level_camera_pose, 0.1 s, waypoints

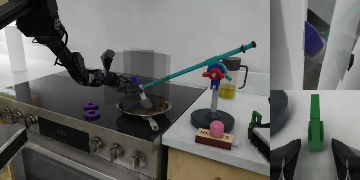R 400 382 697, -3 34 94, 100 1 3, 43. L 11 298 875, 91 28 32, 35 -8 -93, 56. Camera 397, 0 33 94, 100 0 0
R600596424497534594600501503043 L503575469591528532535492407056

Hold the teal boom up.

R600596424497535594600501503044 L503575469591527532535492407057
